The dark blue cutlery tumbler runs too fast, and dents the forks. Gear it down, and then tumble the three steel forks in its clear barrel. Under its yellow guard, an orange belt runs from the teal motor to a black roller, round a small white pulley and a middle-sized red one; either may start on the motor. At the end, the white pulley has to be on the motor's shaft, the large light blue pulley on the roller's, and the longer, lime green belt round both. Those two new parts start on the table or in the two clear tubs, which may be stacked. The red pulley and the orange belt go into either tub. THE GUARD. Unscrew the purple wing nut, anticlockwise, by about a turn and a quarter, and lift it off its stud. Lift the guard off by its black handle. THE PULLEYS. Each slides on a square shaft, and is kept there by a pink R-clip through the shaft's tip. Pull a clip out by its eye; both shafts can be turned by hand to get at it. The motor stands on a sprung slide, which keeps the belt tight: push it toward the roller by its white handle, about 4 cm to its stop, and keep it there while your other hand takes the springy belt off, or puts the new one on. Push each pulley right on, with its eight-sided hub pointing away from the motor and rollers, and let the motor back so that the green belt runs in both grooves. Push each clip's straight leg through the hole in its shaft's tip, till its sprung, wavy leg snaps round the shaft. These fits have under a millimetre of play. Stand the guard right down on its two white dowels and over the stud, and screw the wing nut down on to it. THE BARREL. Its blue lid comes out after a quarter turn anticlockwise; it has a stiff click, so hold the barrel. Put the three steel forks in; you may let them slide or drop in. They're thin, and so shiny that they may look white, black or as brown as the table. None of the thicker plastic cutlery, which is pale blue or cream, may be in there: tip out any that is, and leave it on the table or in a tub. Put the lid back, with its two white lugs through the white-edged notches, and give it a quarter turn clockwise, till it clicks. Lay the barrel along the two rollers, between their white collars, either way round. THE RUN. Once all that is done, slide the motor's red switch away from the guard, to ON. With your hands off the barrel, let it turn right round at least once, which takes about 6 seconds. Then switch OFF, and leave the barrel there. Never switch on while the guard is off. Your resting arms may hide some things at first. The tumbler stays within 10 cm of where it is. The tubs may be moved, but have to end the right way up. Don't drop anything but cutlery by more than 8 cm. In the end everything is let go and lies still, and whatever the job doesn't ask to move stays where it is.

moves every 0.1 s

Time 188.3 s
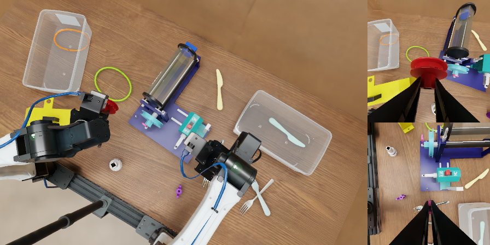C581 R510692257465590525559501581005 L439682292516579559594505467024

L467509523487496505500
L477508515489498504500
L478508514488499504500
L476507518488498503500
L471504524487497502500
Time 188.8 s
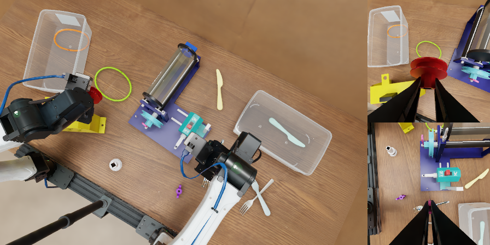C581 R510692257465590525559501581005 L425685301507587549596507474024

L482500517490499501500
L484497517490500500500
L481497521489499500500
L475500528488496501500
L485502521490499500500
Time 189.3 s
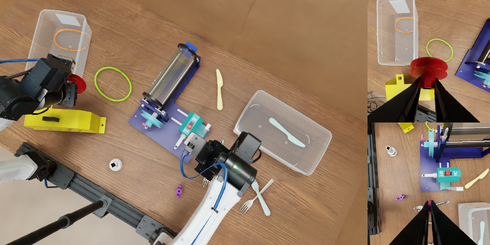C581 R510692257465590525559501581005 L413684309501592539598507481024

L485502520490499500500
L481501523489498500500
L475500529488496500500
L483502523490498499500
L483504523490499499500
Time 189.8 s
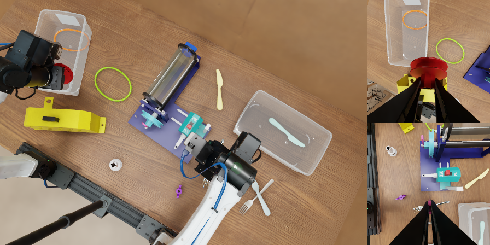C581 R510692257465590525559501581005 L403684318496596528599508486024

L480505524488498499500
L474507530487496499500
L482508524490498499500
L484514522489498498500
L482518522487497497500
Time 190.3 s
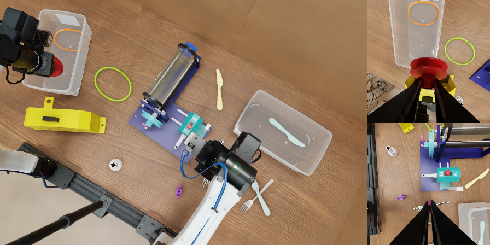C581 R510692257465590525559501581005 L393687326492599515599509490024

L476524526484495497500
L483521520487496497500
L488526517488497496500
L490529516487497495500
L486537517484495495500
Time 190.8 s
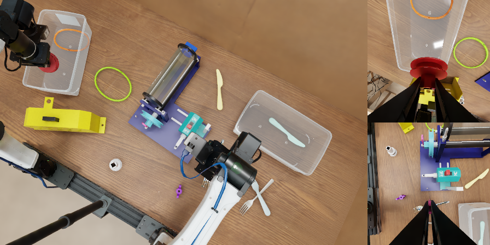C581 R510692257465590525559501581005 L385696333492600498599508494024

L490532513487496496500
L492533511487496495500
L493534511487495494500
L490542513485494494500
L492537509487495495500
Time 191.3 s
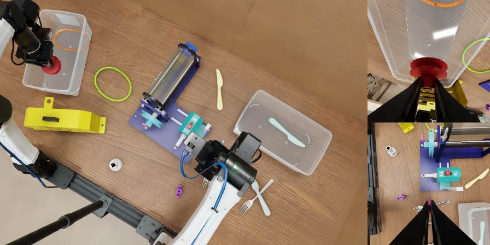C581 R510692257465590525559501581005 L380709337494598481600506497024

L494537508487495495500
L495534508489495495500
L494537509489495495500
L495532506490495495500
L497527504493496495500
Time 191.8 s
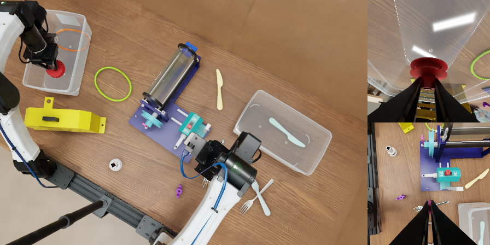C581 R510692257465590525559501581005 L378721339496595469600504499024

L499523503496496496500
L500523503497497496500
L500521500495497496500
L500523495493497497500
L500525495493496497500
